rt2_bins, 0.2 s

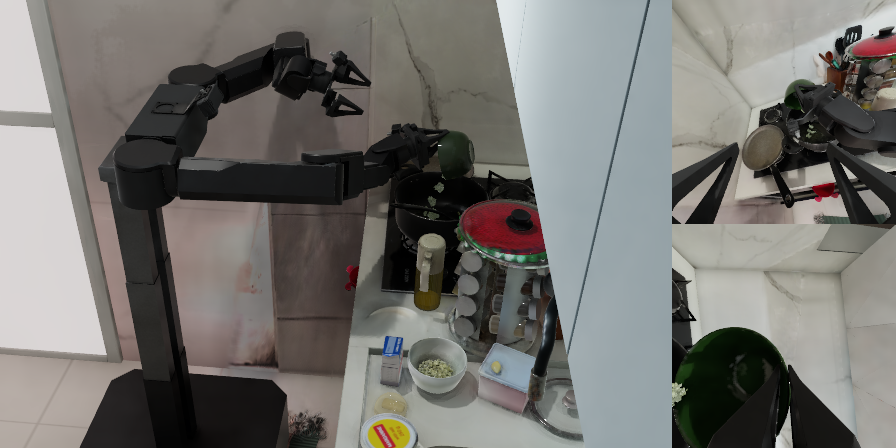R 630 171 306, 88 42 21, -19 -11 98, 9. L 423 221 374, 94 0 -35, -12 -94 -31, 99. Camera 538 -1553 1206, -8 82 -56, 99 10 0

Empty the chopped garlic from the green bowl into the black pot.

0 125 131 128 115 116 134 255 128 128 128 128 128 128 2
